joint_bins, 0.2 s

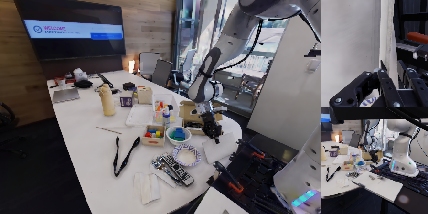R joints -22 44 1 -122 -6 127 -91, 329 -139 84, -60 15 -78, -76 21 62, 26. Camera 107 465 591, 66 -58 -47, -66 -76 1

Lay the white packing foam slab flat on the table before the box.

128 134 128 136 129 125 127 129
